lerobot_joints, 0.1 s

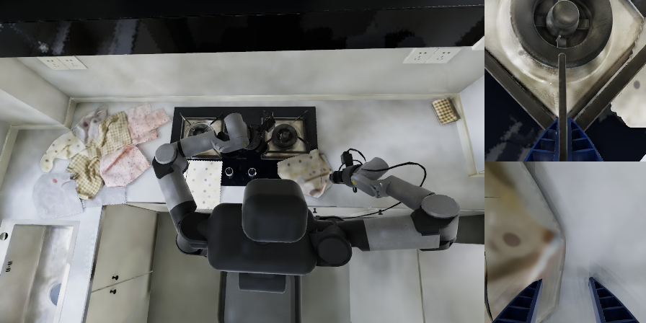R joints 57 -113 -31 -128 95 -37 130, 262 -347 20, 18 12 -98, -2 -99 -13, 43. L joints -78 48 -61 -103 -97 -70 -119, 393 -15 102, 12 -40 -91, -68 -70 21, 5. Camera 0 4 1196, 28 7 -96, 3 -100 -7
{"right_j1.pos": 57.2, "right_j2.pos": -113.2, "right_j3.pos": -31.2, "right_j4.pos": -128.3, "right_j5.pos": 95.2, "right_j6.pos": -37.2, "right_j7.pos": 129.9, "right_grip.pos": 42, "left_j1.pos": -78.5, "left_j2.pos": 47.6, "left_j3.pos": -61.4, "left_j4.pos": -102.7, "left_j5.pos": -97.4, "left_j6.pos": -70.1, "left_j7.pos": -118.8, "left_grip.pos": 5}

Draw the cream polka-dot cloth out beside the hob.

{"right_j1.pos": 57.4, "right_j2.pos": -113.5, "right_j3.pos": -31.1, "right_j4.pos": -128.2, "right_j5.pos": 95.3, "right_j6.pos": -36.8, "right_j7.pos": 130.0, "right_grip.pos": 0, "left_j1.pos": -78.5, "left_j2.pos": 47.6, "left_j3.pos": -61.4, "left_j4.pos": -102.7, "left_j5.pos": -97.4, "left_j6.pos": -70.1, "left_j7.pos": -118.8, "left_grip.pos": 0}
